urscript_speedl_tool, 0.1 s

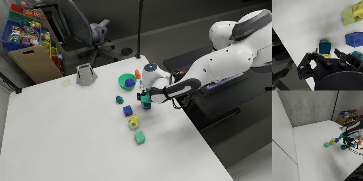R 76 822 500, 1 100 1, -100 1 -9, 75. Camera 894, 0 81 59, 100 0 0

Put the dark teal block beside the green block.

speedl(in_tool([0.001, -0.002, 0.085, -0.06, 0.02, 0.02]), a=5)
rq_move(39)
